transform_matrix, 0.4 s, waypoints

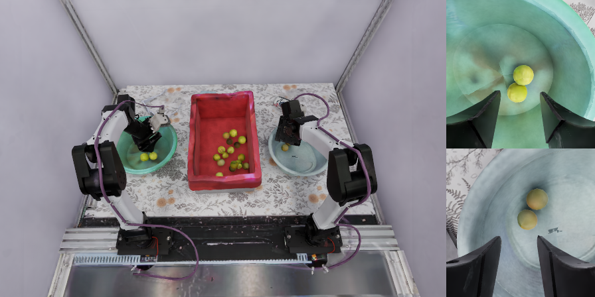R 378 -244 90, 50 -12 -86, -28 -96 -3, 46. L 355 317 105, 20 -36 -91, -88 -47 -1, 49. Camera -167 17 956, 50 0 -86, -1 -100 -1
right matrix: 0.819 -0.276 0.502 0.378 -0.250 -0.961 -0.121 -0.244 0.516 -0.027 -0.856 0.090; gripper: 0.046
left matrix: 0.425 -0.883 0.200 0.355 -0.807 -0.469 -0.359 0.317 0.410 -0.009 -0.912 0.105; gripper: 0.049

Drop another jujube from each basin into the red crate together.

right matrix: 0.800 -0.297 0.522 0.385 -0.250 -0.955 -0.159 -0.256 0.545 -0.003 -0.838 0.076; gripper: 0.047
left matrix: 0.393 -0.907 0.152 0.348 -0.820 -0.420 -0.389 0.320 0.417 0.028 -0.909 0.078
